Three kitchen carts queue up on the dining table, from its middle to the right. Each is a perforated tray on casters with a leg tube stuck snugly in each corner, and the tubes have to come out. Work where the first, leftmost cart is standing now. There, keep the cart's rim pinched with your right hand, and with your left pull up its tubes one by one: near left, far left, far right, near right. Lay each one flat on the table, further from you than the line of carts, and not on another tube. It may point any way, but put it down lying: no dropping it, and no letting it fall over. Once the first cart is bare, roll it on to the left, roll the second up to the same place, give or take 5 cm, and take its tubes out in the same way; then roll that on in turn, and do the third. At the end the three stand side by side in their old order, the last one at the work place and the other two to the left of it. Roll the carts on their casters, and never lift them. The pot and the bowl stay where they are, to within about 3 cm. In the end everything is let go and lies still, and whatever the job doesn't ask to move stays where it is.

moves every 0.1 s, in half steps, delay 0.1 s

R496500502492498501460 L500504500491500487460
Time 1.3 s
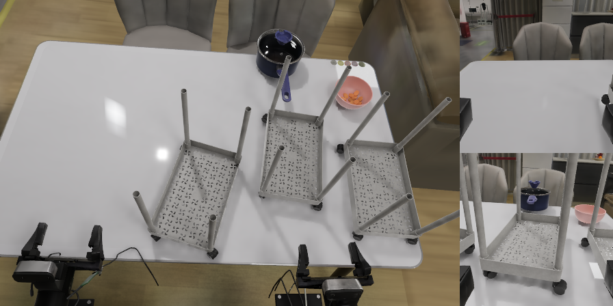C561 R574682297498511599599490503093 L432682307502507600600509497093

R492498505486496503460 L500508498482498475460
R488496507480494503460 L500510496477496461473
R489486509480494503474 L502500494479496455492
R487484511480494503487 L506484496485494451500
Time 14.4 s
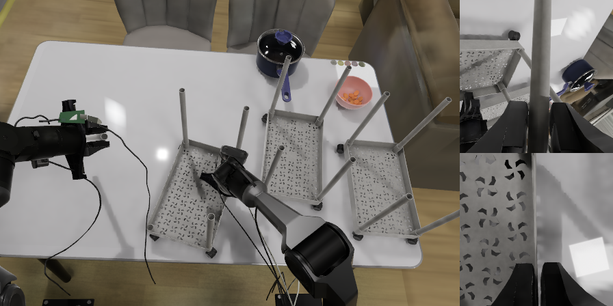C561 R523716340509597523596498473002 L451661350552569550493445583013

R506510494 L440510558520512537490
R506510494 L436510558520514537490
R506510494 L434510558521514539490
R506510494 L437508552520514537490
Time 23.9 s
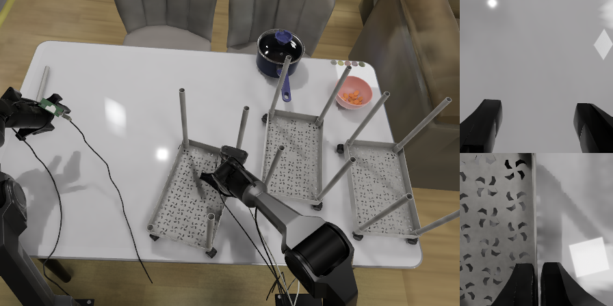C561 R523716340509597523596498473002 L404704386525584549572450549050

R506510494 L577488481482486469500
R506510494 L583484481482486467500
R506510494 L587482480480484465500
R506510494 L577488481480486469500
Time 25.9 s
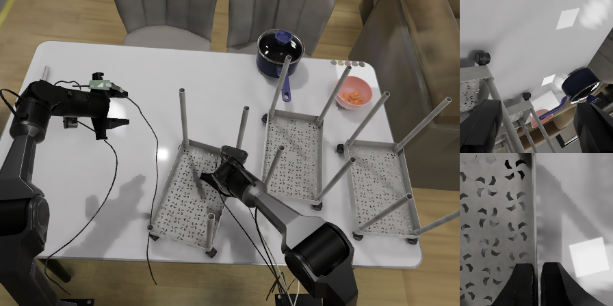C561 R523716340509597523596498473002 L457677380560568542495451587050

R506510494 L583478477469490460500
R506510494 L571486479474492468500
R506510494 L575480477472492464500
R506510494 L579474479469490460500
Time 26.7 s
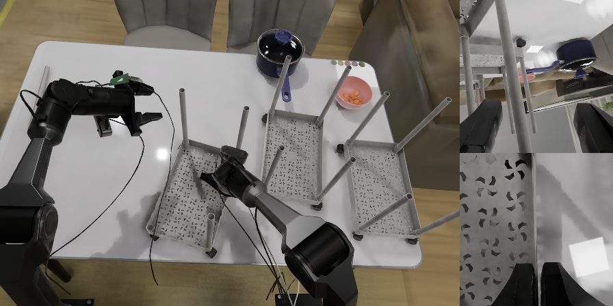C561 R523716340509597523596498473002 L477664377575553540467477592050

R506510494 L555482488470490464500
R506510494 L536496492478496477500
R506510494 L522504493487500487500
R506510494 L518508495489502489500
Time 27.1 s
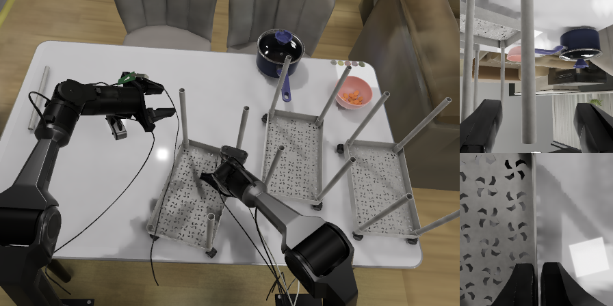C561 R523716340509597523596498473002 L483660376579547540459491591050

R506510494 L518508495489504489500
R506510494 L518508493489504489500
R506510494 L516510493489504491500
R506510494 L512512495492504495500
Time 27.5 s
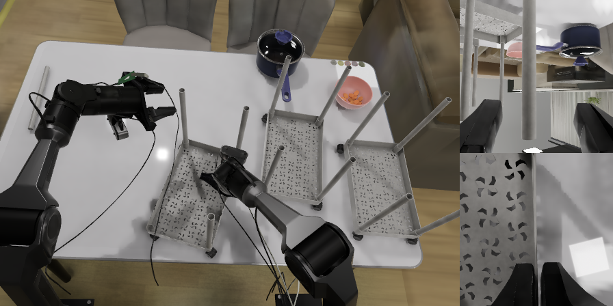C561 R523716340509597523596498473002 L484659377580545540458494590050

R506510494 L508512495494504498500
R506510494 L504508496
R506510494 L502502498
R506510494
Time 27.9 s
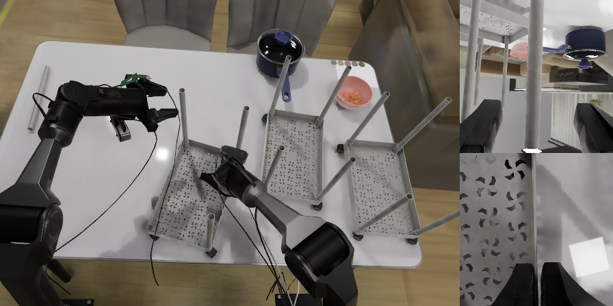C561 R523716340509597523596498473002 L485661376581545538459497591050

R506510494
R506510494
R506510494
R506510494
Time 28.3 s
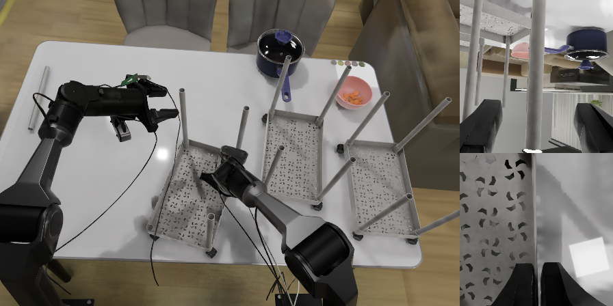C561 R523716340509597523596498473002 L485661376581545538459498591050

R506510494
R506510494
R506510494
R506510494
R506510494 L523500509
R506510494 L541498517
R506510494 L539498517
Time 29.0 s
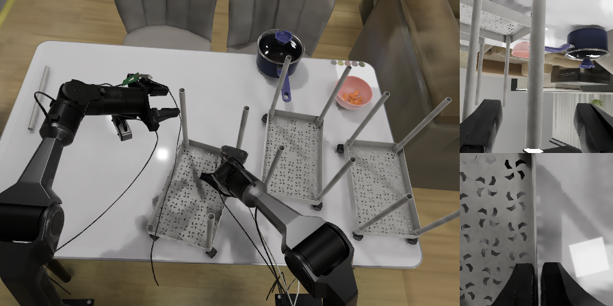C561 R523716340509597523596498473002 L487660376582545537460498592050

R506510494 L529498518502498500489
R506510494 L521496521502496500489
R506510494 L511496517504494500460
R506510494 L505496514504494500460
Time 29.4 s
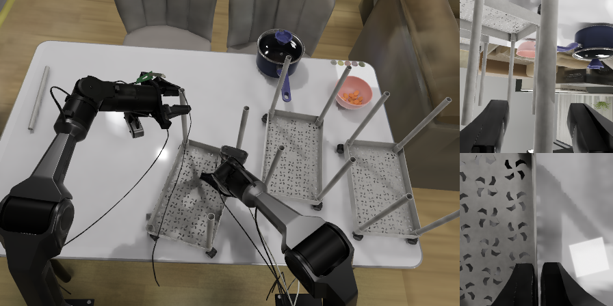C561 R523716340509597523596498473002 L493661378582545534462499592033

R506510494 L499494510504494500476
R506510494 L498494506502496500488
R506510494 L498494506502496500488
R506510494 L498494506502496500488
R506510494 L498488504
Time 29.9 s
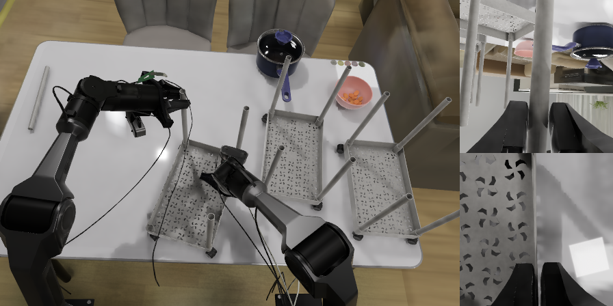C561 R523716340509597523596498473002 L494661379582545536461498592013

R506510494 L498478504
R506510494 L498468502
R506510494 L498458500
R506510494 L498450496
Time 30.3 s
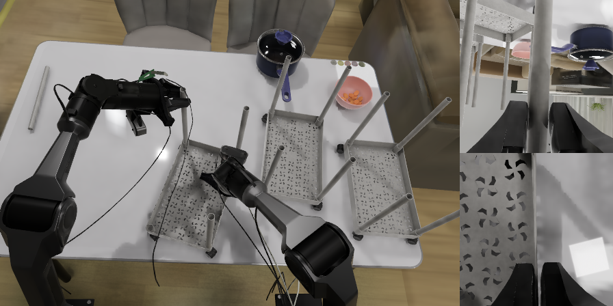C561 R523716341509597523596498473002 L494661380581546536459499591013

R506510494 L498442494
R506510494 L497452492
R506510494 L497470492
R506510494 L496484494
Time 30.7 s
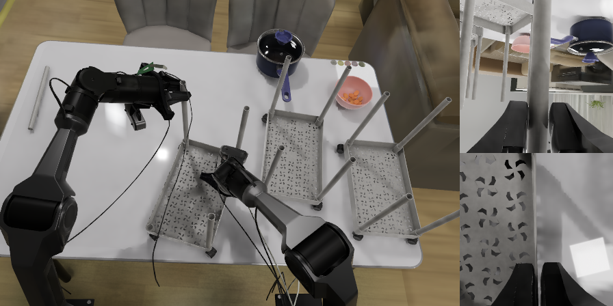C561 R523716341508597523596498473002 L494655380581545537459499591013

R506510494 L496486496
R506510494 L496486496
R506510494 L496488496
R506510494 L496492498
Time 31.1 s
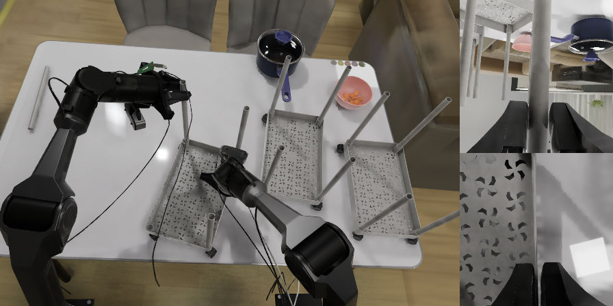C561 R523716341508597523596498473002 L494654379582545537460499591013

R506510494 L496496500
R506510494
R506510494
R506510494
R506510494
R506510494
R506510494 L490496507513504511490
R506510494 L481492513525506520490
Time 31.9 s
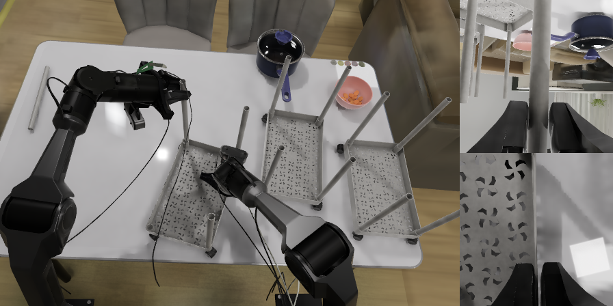C561 R523716341508597523596498473002 L494653379581545537460497592013

R506510494 L467500520534510530490
R506510494 L460514527534512534490
R506510494 L452530531534514536490
R506510494 L448544537533514538490
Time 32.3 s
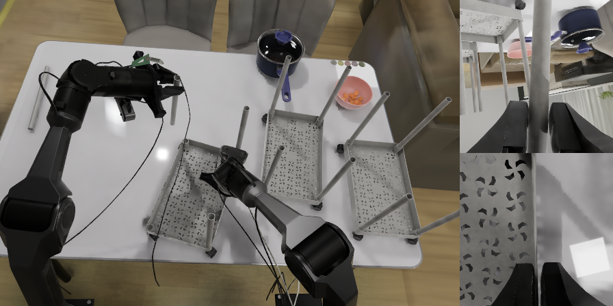C561 R523716341508597523596498473002 L489651381577549540468475591013

R506510494 L445554542531514540490
R506510494 L441558542531516540490
R506510494 L437560542531516540490
R506510494 L435562542531518542490
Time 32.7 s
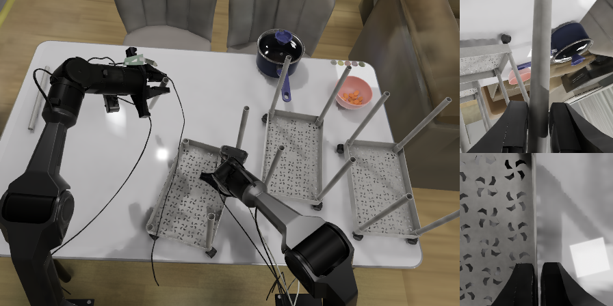C561 R523716341508597523596498473002 L481659386570557542483455588013

R506510494 L433562542529518542490
R506510494 L431562543527518544490
R506510494 L450546531520512533490
R506510494 L450546527518514533490
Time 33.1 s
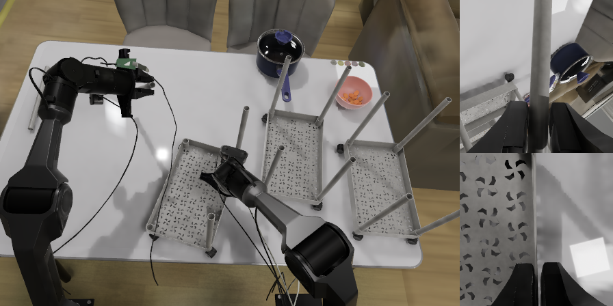C561 R523716341508597523596498473002 L470668391562565544503442581013

R506510494 L442548530520516535490
R506510494 L454538525518514529490
R506510494 L444544528516514533490
R506510494 L438548530518516537490
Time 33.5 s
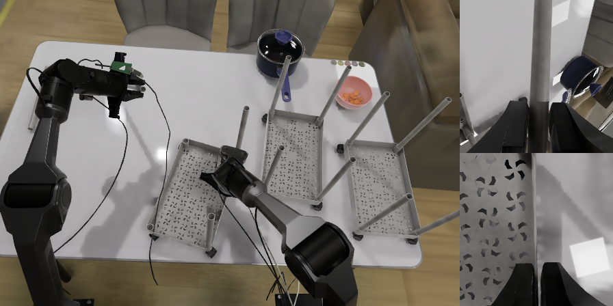C561 R523716341508597523596498473002 L463675394557569544518437576013

R506510494 L450538525516514531490
R506510494 L441542524516516535490
R506510494 L436546528519518539490
R506510494 L445536524516514533490
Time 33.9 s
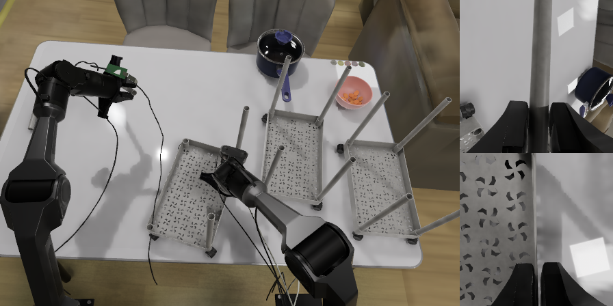C561 R523716341508597523596498473002 L455683397550574544534436569013

R506510494 L439538524516516535490
R506510494 L432540528517518539490
R506510494 L442530526516514535490
R506510494 L436534526516516537490
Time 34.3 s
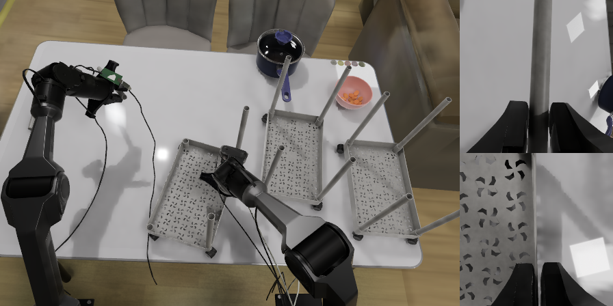C561 R523716341508597524596498473002 L447690399543579544550439561013

R506510494 L430538527517520541490
R506510494 L442528526516516535490
R506510494 L434530526516516537490
R506510494 L426532529517520543490
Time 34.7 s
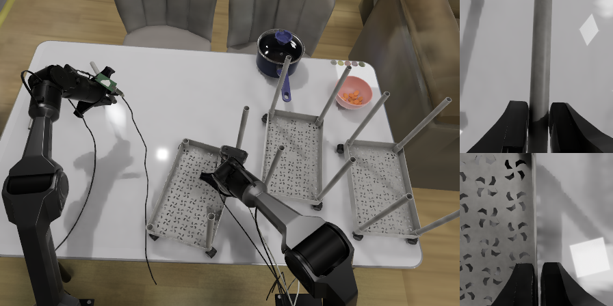C561 R523716341508597524596498473002 L439697401536583544565445552013

R506510494 L439522524516516535490
R506510494 L431524524515518539490
R506510494 L423528525517522543490
R506510494 L414534528517528549490
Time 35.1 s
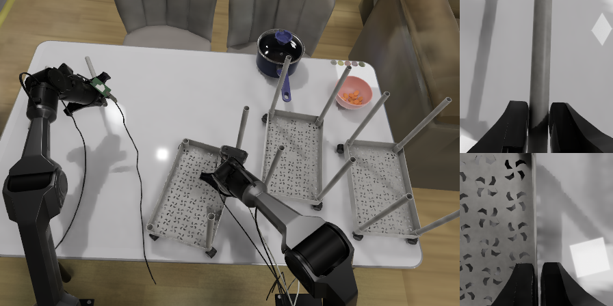C561 R523716341508597524596498473002 L430703403528585544578453542013

R506510494 L408536528515528553490
R506510494 L408532528515530553490
R506510494 L413526526515528553490
R506510494 L435510520515522541490
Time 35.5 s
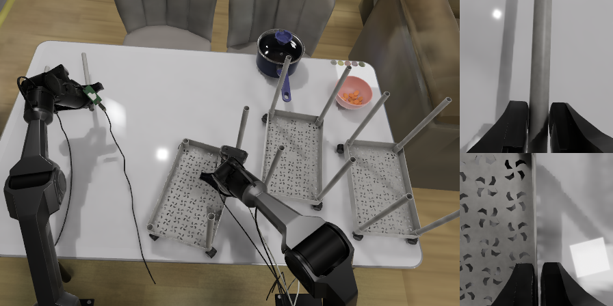C561 R523716341508597524596498473002 L418712406517588544592469526013

R506510494 L439504520512518537490
R506510494 L443500520512518537490
R506510494 L443502520512518537490
R506510494 L451498517510514531490
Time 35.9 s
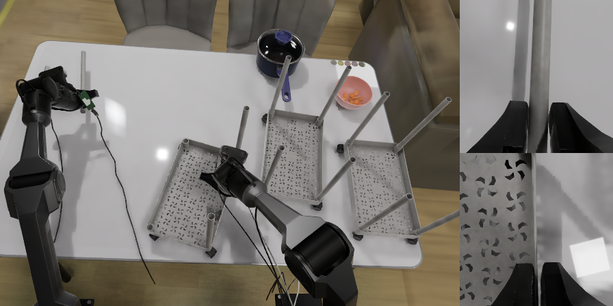C561 R523716341508597524596498473002 L410716407510589545597482514013

R506510494 L455492517512512529490
R506510494 L457488517510512527490
R506510494 L459488517510512527490
R506510494 L461488515510512527490
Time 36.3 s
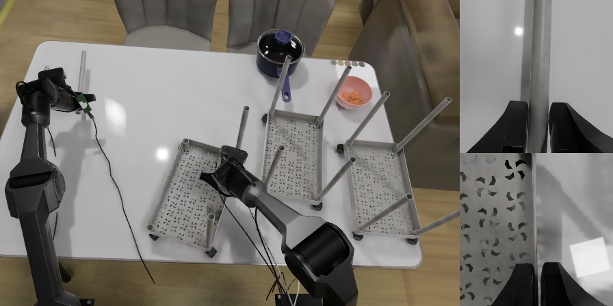C561 R523716341508597524596498473002 L406719408506589546599490507013

R506510494 L463490510508510528490
R506510494 L461488511508510528490
R506510494 L463488512508508524490
R506510494 L469486512509506519490
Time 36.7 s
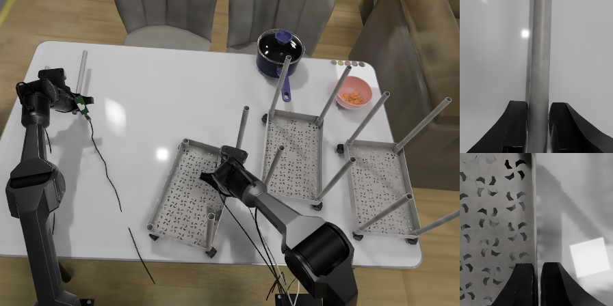C561 R523716341508597524596498473002 L403720408503589546600496501013

R506510494 L473482512509504517490
R506510494 L477480510509502515490
R506510494 L477474512509500515490
R506510494 L477474512509500515490
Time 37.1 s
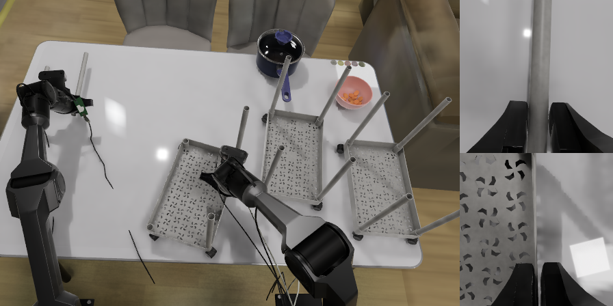C561 R523716341508597524596498473002 L402722408502589546600498500013

R506510494 L483472511509500511490
R506510494 L489476509507502508490
R506510494 L494482506504502506490
R506510494 L496492502
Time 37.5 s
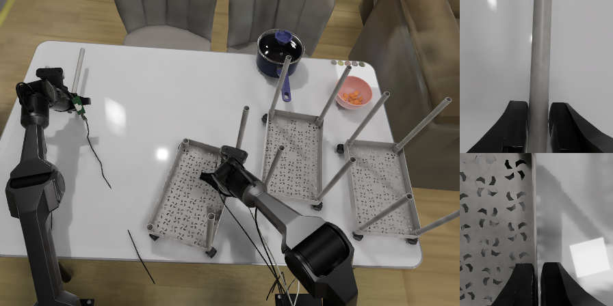C561 R523716341508597524596498473002 L400719410498587548600503499013

R506510494
R506510494
R506510494
R506510494 L502504500
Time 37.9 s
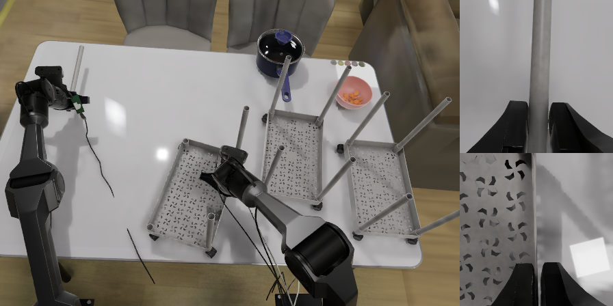C561 R523716341508597524596498473002 L399718410497587549600504498013

R506510494
R506510494
R506510494
R506510494 L502526496496500498490
R506510494 L502550494492500497490
R506510494 L501564492490500497490
R506510494 L503570490488498495490
R506510494 L503554492490498497490
R506510494 L502540494494500496490
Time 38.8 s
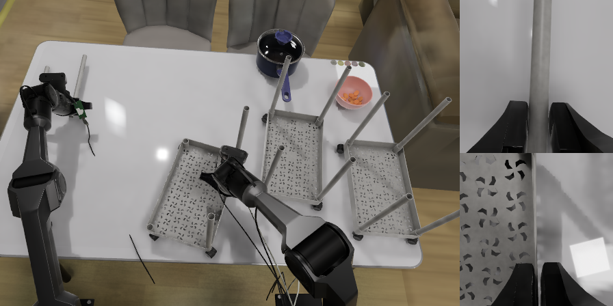C561 R523716341508597524596498473002 L399726409498589545600503498013

R506510494 L502520496
R506510494 L502510498
R506510494 L502508498498498498514
R506510494 L502508498498498498509
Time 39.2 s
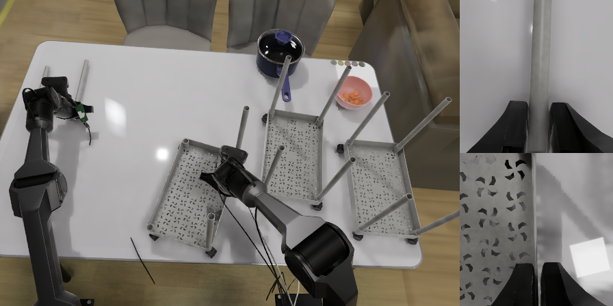C561 R523716341508597524596498473002 L399729408498590543600503498014

R506510494 L502506498498500498506
R506510494 L502508498
R506510494 L502508498
R506510494 L502508496
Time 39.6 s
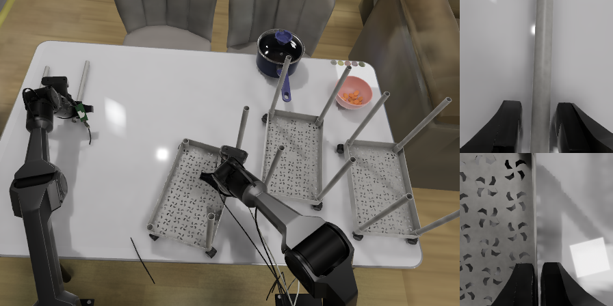C561 R523716341508597524596498473002 L399729408498590544600503498022

R506510494 L502496494500500498500
R506510494 L501486492502500498500
R506510494 L501472486508500499500
R506510494 L499456484516500501500
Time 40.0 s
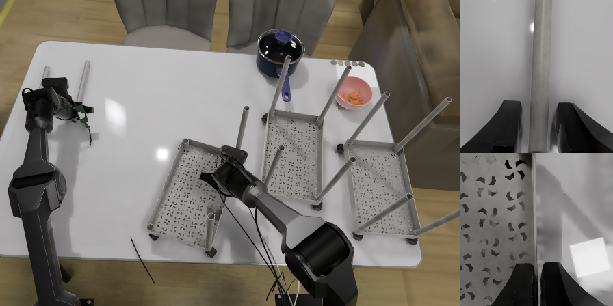C561 R523716341508597524596498473002 L400729407499590543600502499022

R506510494 L513448479517490489500
R506510494 L525444476515482479500
R506510494 L542450471506474468511
R506510494 L556456466498472462511
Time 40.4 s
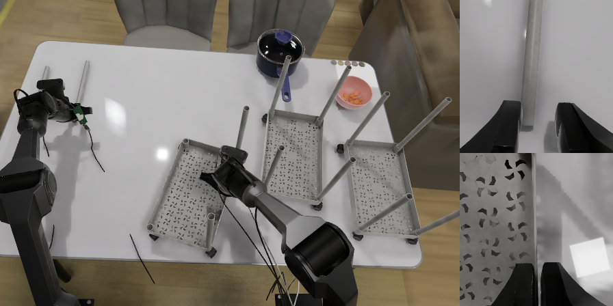C561 R523716341508597524596498473002 L403722402502588547600496504025

R506510494 L568462466493472458516
R506510494 L578468461487472459512
R506510494 L566480470488482469506
R506510494 L570484469486484469508
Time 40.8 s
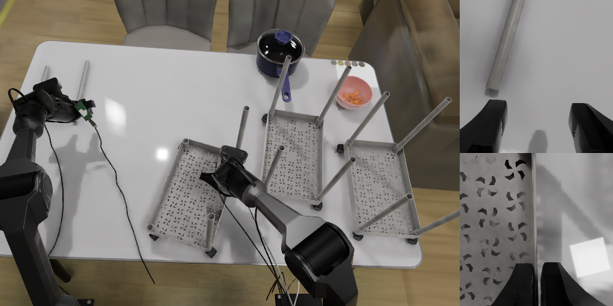C561 R523716341508597524596498473002 L412715397511588546595477521043

R506510494 L576484467484484467508
R506510494 L570488469484484471500
R506510494 L576486469482484469500
R506510494 L582484467480484467500
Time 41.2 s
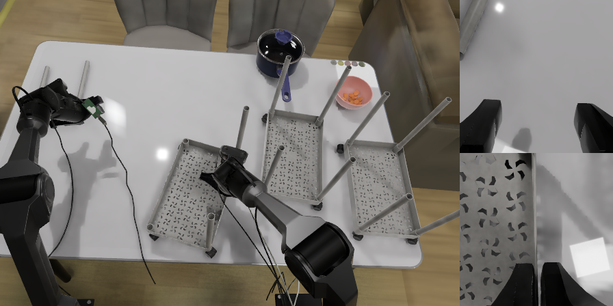C561 R523716341508597524596498473002 L422710393519589542589466531051

R506510494 L578488467480486469500
R506510494 L582486467480486469500
R506510494 L588484464478484467500
R506510494 L582488467478486469500
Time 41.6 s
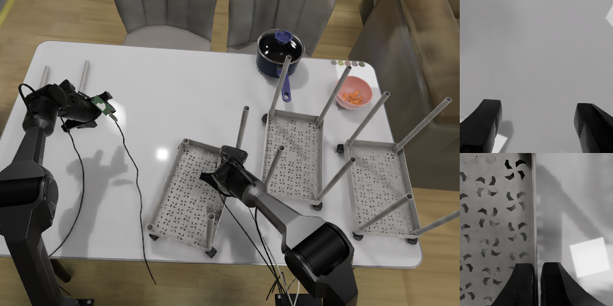C561 R523716341508597524596498473002 L433706389528588538580457542051

R506510494 L586486466478486469500
R506510494 L590486464476486467500
R506510494 L586488464476486469500
R506510494 L588486464476486467500
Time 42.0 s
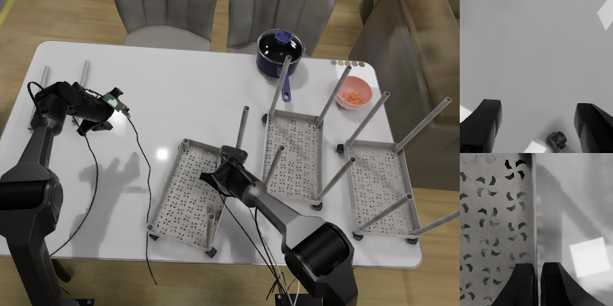C561 R523716341508597524596498473002 L445701386537587534569450553051

R506510494 L592484462474486468500
R506510494 L586486464474486468500
R506510494 L590484462474486468500
R506510494 L592484462472486466500
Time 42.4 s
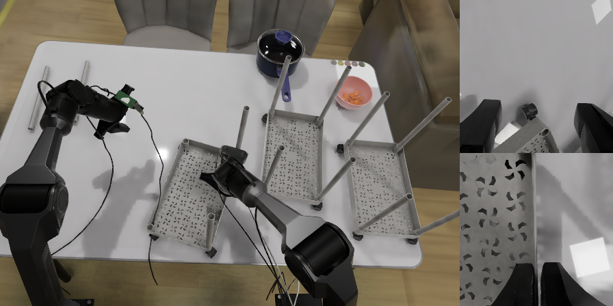C561 R523716341508597524596498473002 L458695383546584531556446564051

R506510494 L588486462474488468500
R506510494 L590484462472488468500
R506510494 L592480462472486466500
R506510494 L586482462472488468500
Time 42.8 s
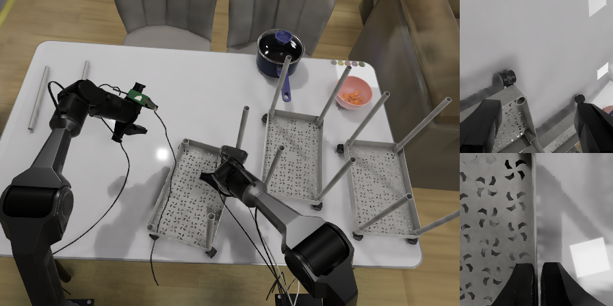C561 R523716341508597524596498473002 L470690380554579528542446573051

R506510494 L588480462472488466500
R506510494 L590476462470488466500
R506510494 L584480464470490468500
R506510494 L586476464470490466500
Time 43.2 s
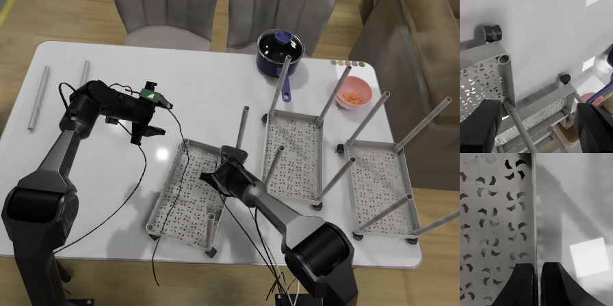C561 R523716341508597524596498473002 L482685376563573526527448581051

R506510494 L588470464468490464500
R506510494 L580472467470492468500
R506510494 L586464464468492464500
R506510494 L596456462463490460500
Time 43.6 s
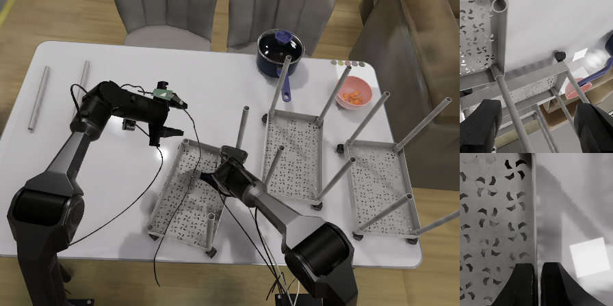C561 R523716341508597524596498473002 L493679373571567523514455588051

R506510494 L604448461459490455500
R506510494 L606444459457490453500
R506510494 L600444463457490453500
R506510494 L594446466455490453500
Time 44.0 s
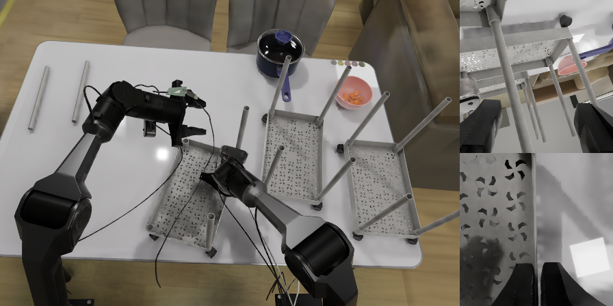C561 R523716341508597524596498473002 L507670369581556519499469595051

R506510494 L588448470455490455500
R506510494 L583450475453490455500
R506510494 L559470482464496466500
R506510494 L537488488474500478500
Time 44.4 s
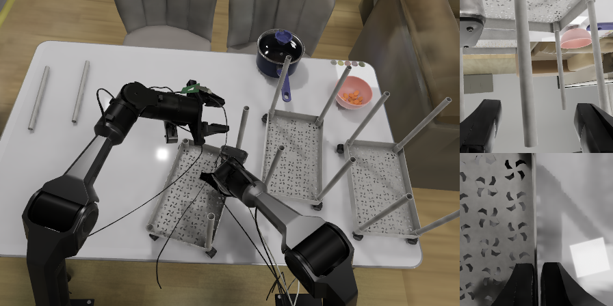C561 R523716341508597524596498473002 L518661366589542517487487598051

R506510494 L522502493483502485500
R506510494 L518504495485502489500
R506510494 L518506495485502489500
R506510494 L518506493485502489500
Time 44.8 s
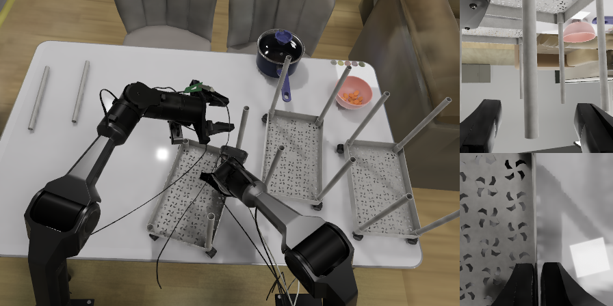C561 R523716341508597524596498473002 L520659366590540517486491599051

R506510494 L514504493489502491500
R506510494 L509500491494502494500
R506510494 L506502494
R506510494 L502504496
